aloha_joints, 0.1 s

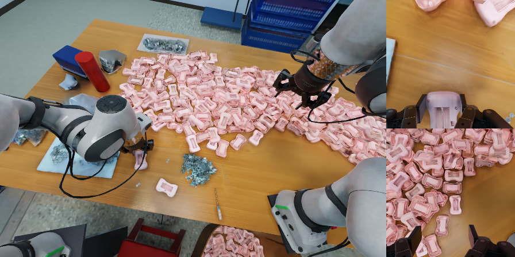R joints 45 -46 -17 -150 -27 105 90, 330 -392 330, 16 -20 -97, -76 -65 0, 71. L joints -49 12 3 -144 -2 155 -45, 322 144 35, -1 1 -100, 0 -100 -1, 52. Camera 64 4 710, 46 -15 -88, -16 -98 9
[-0.859, 0.215, 0.053, -2.512, -0.037, 2.702, -0.777, 0.58, 0.789, -0.809, -0.293, -2.619, -0.472, 1.834, 1.567, 0.79]

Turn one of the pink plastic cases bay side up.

[-0.857, 0.239, 0.050, -2.508, -0.044, 2.731, -0.772, 0.13, 0.788, -0.809, -0.293, -2.620, -0.474, 1.839, 1.569, 0.80]
